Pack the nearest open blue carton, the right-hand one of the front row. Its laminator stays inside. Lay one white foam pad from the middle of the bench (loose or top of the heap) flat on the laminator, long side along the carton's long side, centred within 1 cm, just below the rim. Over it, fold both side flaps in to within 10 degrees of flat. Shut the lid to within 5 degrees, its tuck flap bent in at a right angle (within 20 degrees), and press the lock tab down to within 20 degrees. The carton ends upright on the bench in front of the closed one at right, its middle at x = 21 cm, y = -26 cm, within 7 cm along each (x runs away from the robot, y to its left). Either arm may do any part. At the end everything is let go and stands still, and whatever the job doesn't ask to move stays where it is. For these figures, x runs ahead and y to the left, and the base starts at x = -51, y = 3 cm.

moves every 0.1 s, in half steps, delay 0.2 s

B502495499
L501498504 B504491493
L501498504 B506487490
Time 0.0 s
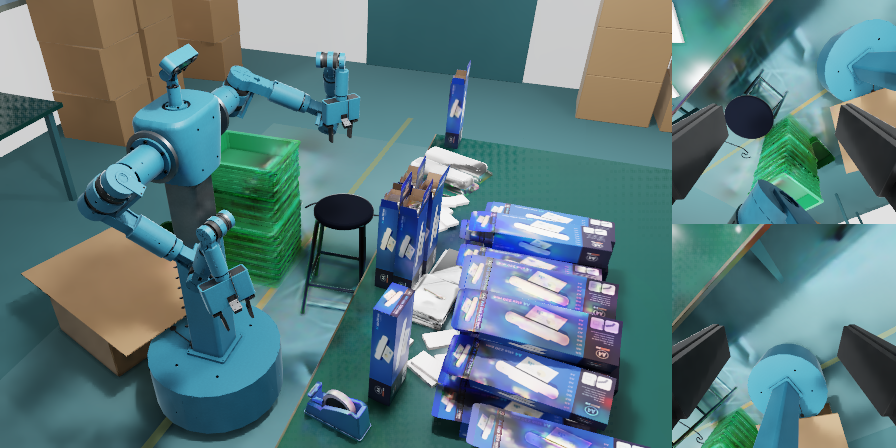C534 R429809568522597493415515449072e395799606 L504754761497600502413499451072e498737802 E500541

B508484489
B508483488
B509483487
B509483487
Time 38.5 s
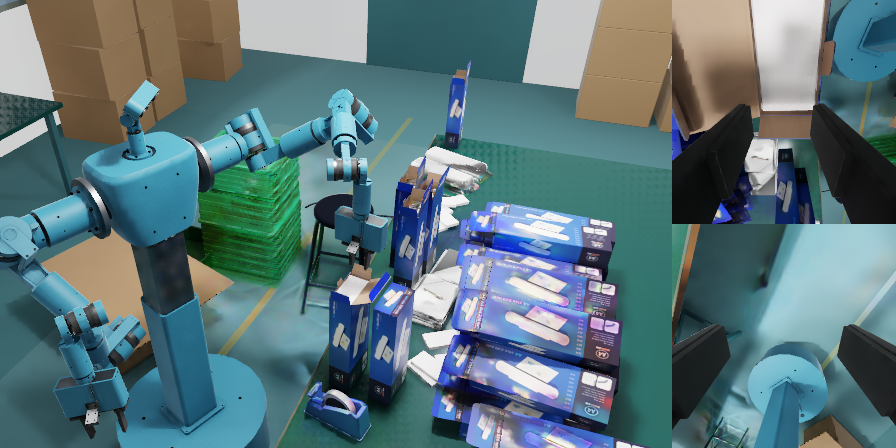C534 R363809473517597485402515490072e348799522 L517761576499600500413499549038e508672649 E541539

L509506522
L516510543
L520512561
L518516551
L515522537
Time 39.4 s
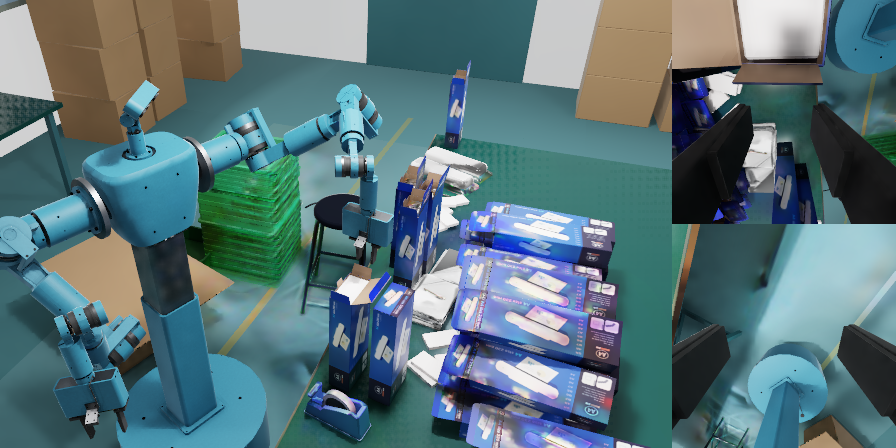C534 R363809473517597485402515490072e348799522 L523767590499600500413500549038e513674661 E541539

L483510469
L479508463
L481516469
L487522476
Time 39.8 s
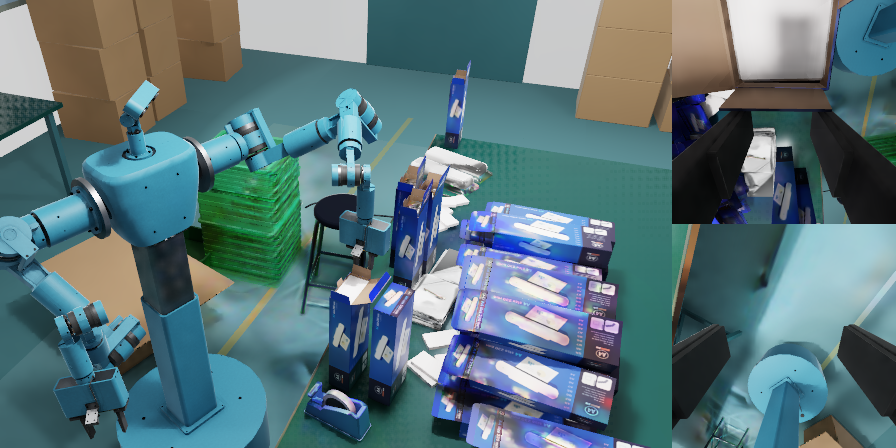C534 R363809473517597485402515490072e348799522 L520771585500600501413499549038e513676656 E541539

L491520484
L494514492
L494498492
L494484490
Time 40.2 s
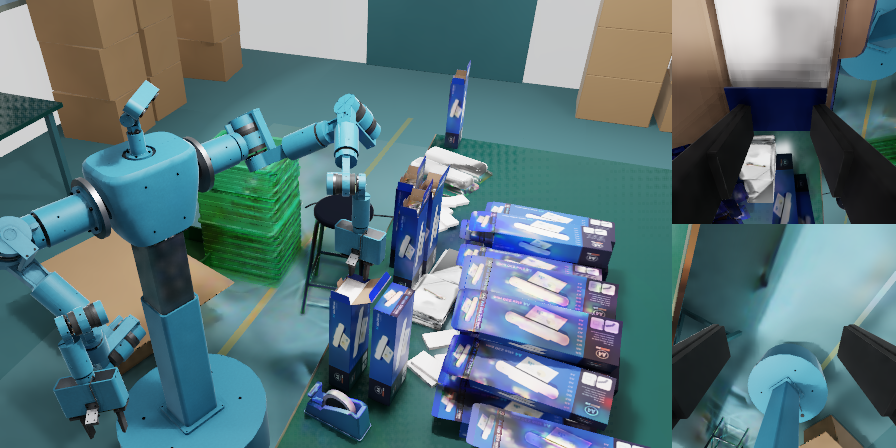C534 R363809473517597485402515490072e348799522 L517775580499600501413499549038e511677651 E541539

L489464478
L483448467
L472456449
L466468437
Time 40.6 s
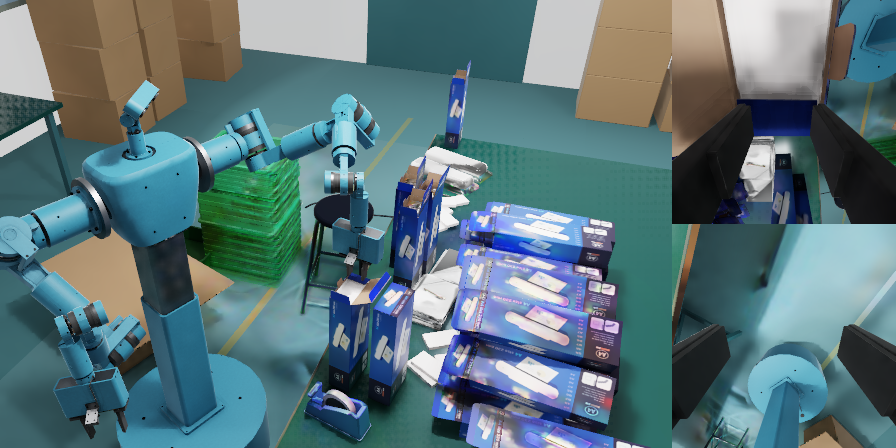C534 R363809473517597485402515490072e348799522 L515770577499600501412499548038e509676647 E541539

L457484425
L451494414
L455500423
L462502435
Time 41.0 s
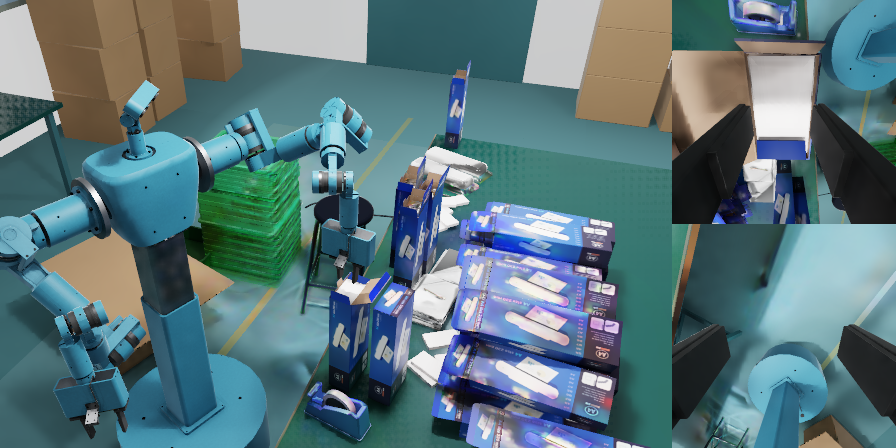C534 R363809473517597485402515490072e348799522 L509764565499600500412499548038e502674637 E541539

L472512457
L485522473
L494530490
L500534502
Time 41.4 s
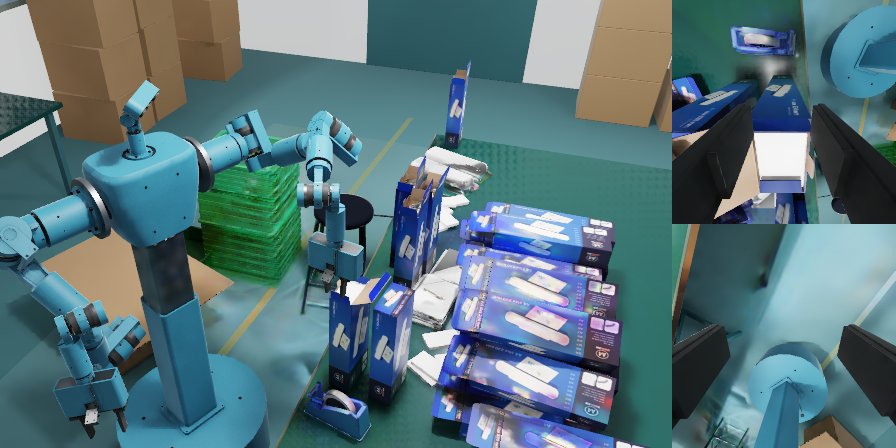C534 R363809473517597485402515490072e348799522 L501765551500600501413499549038e493678623 E541539

L507524516
L513510526
L519508531
L521510535
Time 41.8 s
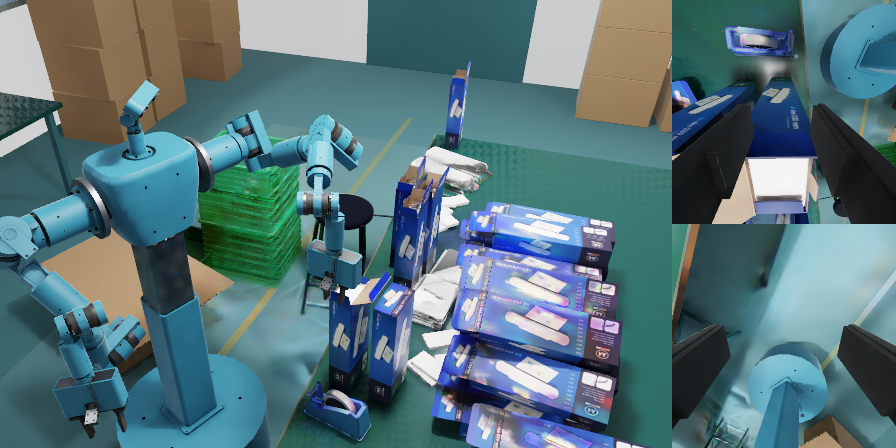C534 R363809473517597485402515490072e348799522 L500771551499600501413499550038e495680623 E541539

L517514529
L511522524e525510523
L509518516e519512515
L502512508
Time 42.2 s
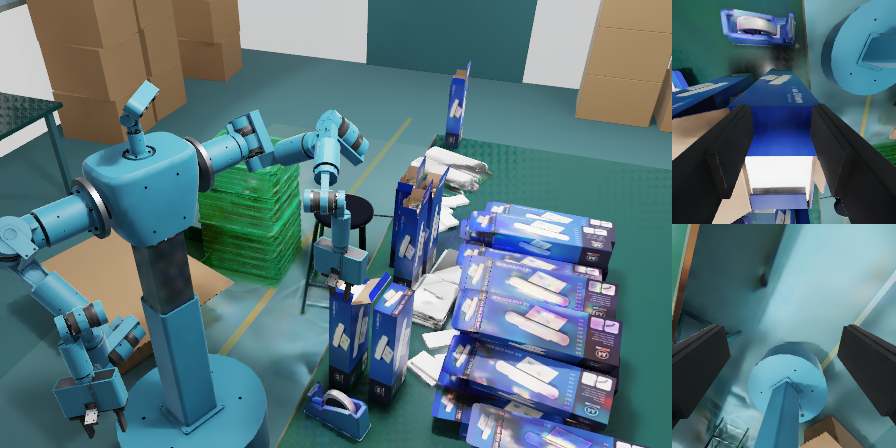C534 R363809473517597485402515490072e348799522 L504774557499600501413499549038e500680628 E541539

L502506504
hold
hold
hold
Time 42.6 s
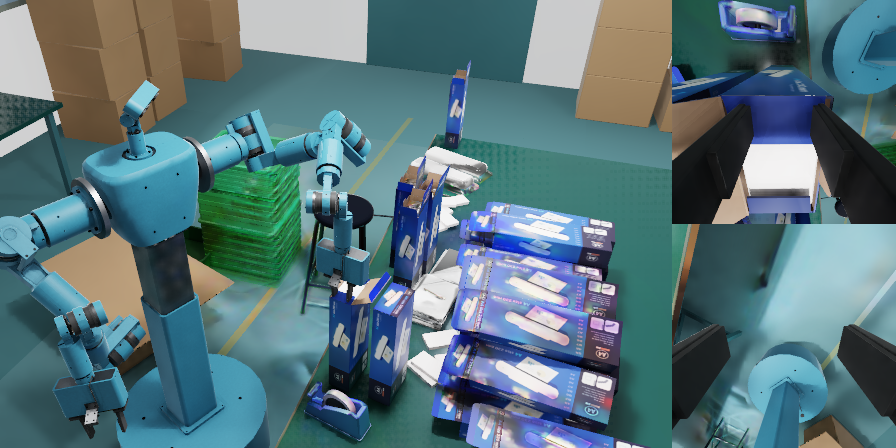C534 R363809473517597485402515490072e348799522 L505776559499600501413499549038e502681630 E541539

L502488502
L506478504
L512456510500500500513
L519432515498500500513
L532438511498500500513
L542452506500500500509
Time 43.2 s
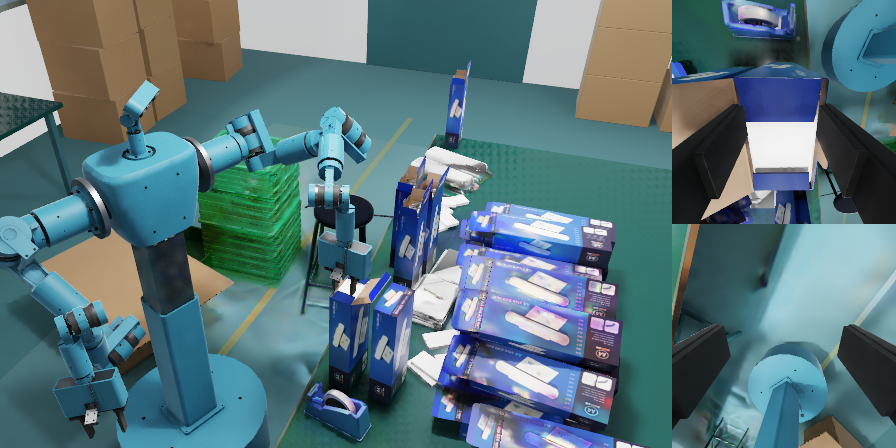C534 R363809473517597485402515490072e348799522 L507769561499600501413499549048e502679632 E541539

L554474500500498500511
L564490494500498500508
L556502494500500500507
L542512496
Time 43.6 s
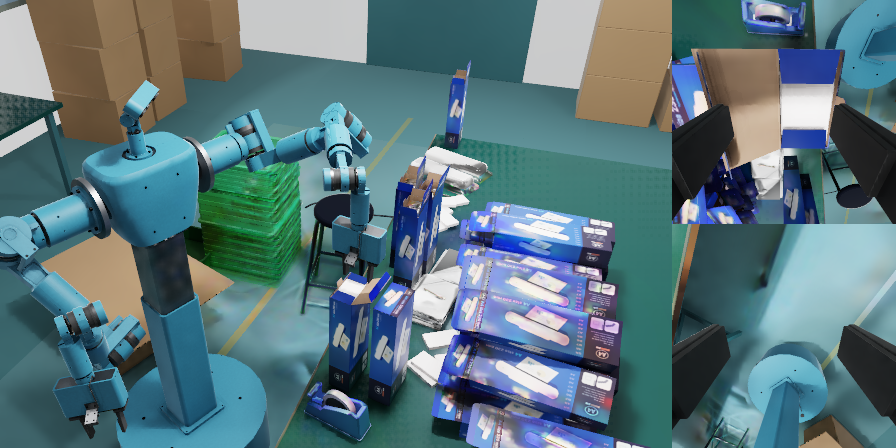C534 R363809473517597485402515490072e348799522 L518759562499600500413499549066e502677634 E541539

L526526497
L512538498
L504546500
L500552500
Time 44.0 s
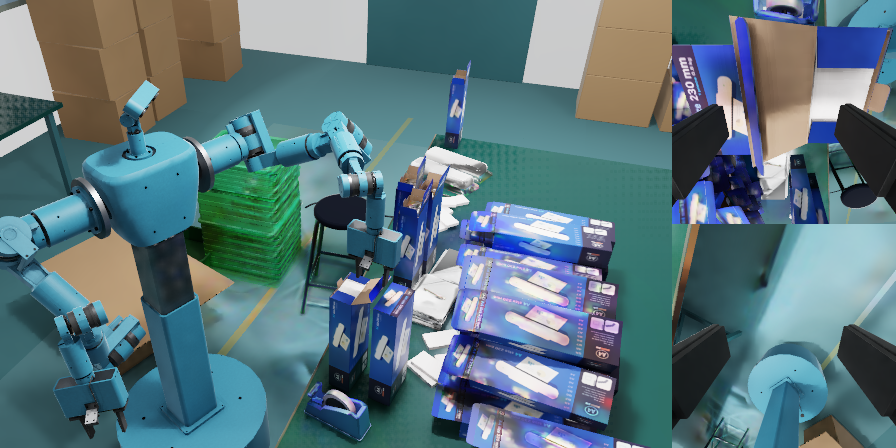C534 R363809473517597485402515490072e348799522 L526763561499600500413499549071e503683631 E541539

L500540502
L500524502
L494508504
L488496506
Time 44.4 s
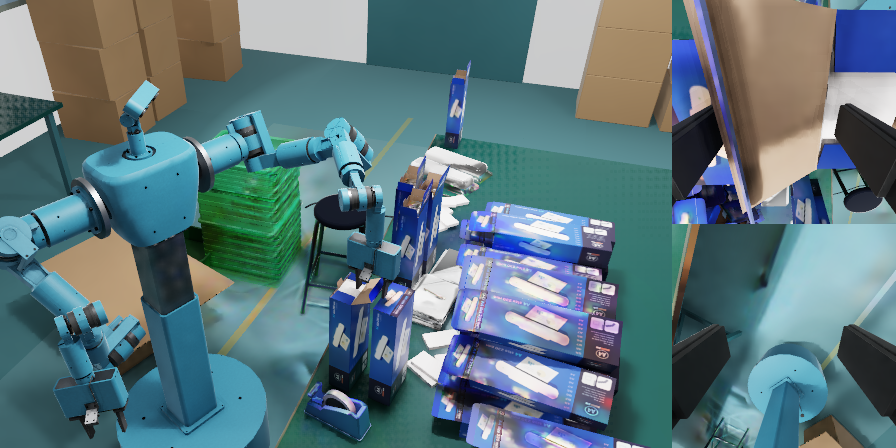C534 R363809473517597485402515490072e348799522 L526772561499600500413499550071e505686631 E541539

L484484509
L482478511
L482478511
L480478511
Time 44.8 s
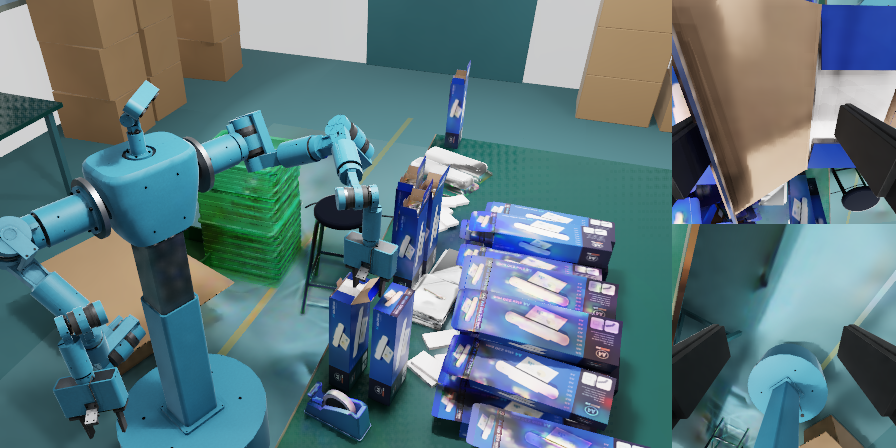C534 R363809473517597485402515490072e348799522 L523771563499600501413499549071e505684633 E541539

L478480513
L476480513
L467484519
L457486524
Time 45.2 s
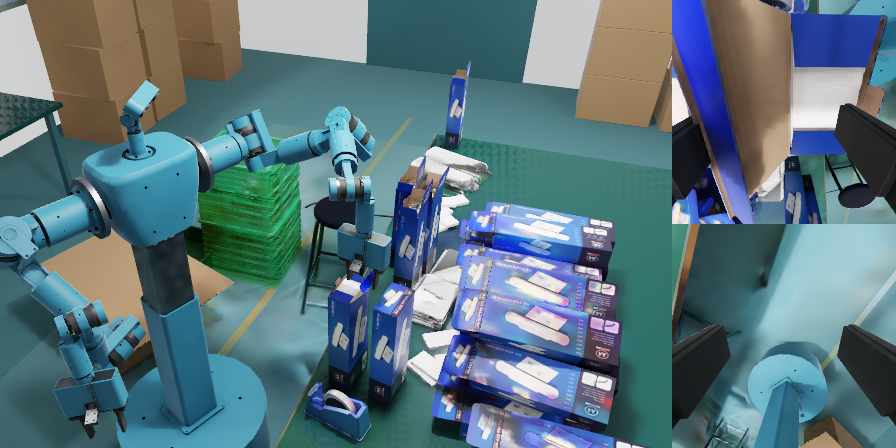C534 R363809473517597485402515490072e348799522 L519767565499600501413499549071e505679636 E541539

L455494524
L455502526
L459516524
L463528521
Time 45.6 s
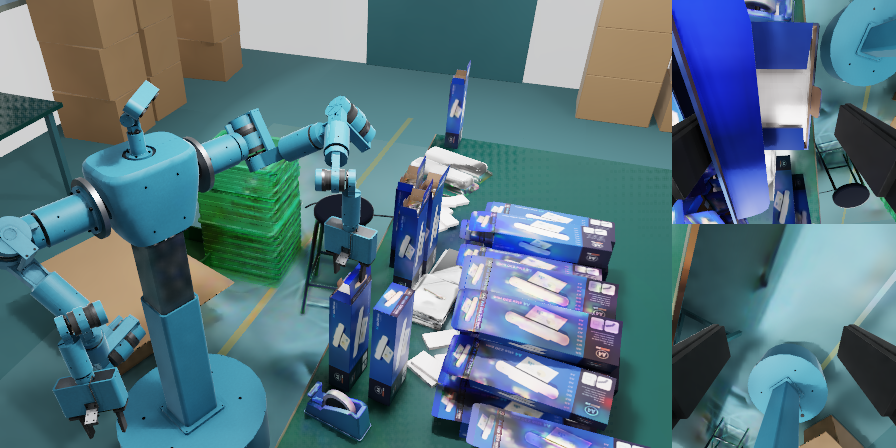C534 R363809473517597485402515490072e348799522 L510765570499600501413498549071e505675641 E541539

L473530517
L482528513
L490522506e510514506
L494518504e510514504
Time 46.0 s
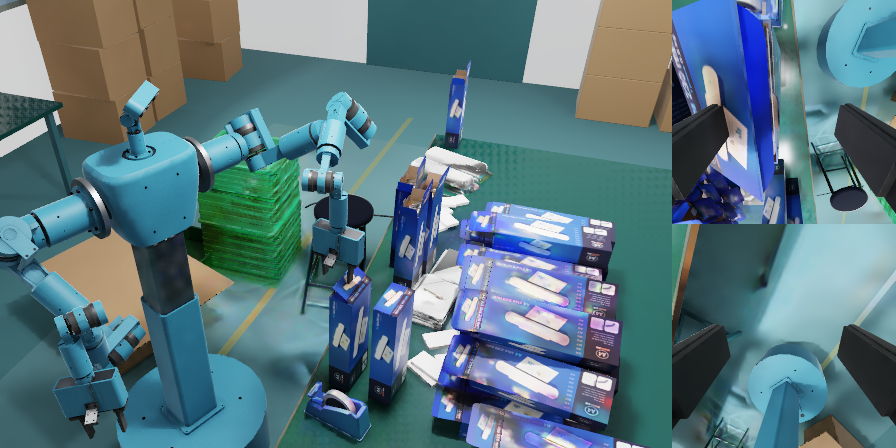C534 R363809473517597485402515490072e348799522 L502770574499600501413499550071e506673644 E541539

L496518502
L496516502
L498514502
L498512502
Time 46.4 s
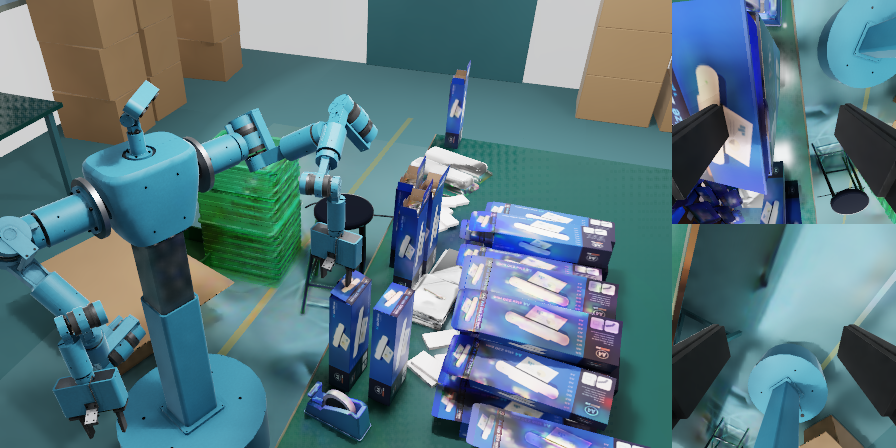C534 R363809473517597485402515490072e348799522 L501774574499600500413499550071e508675645 E541539

L498506502
hold
hold
hold
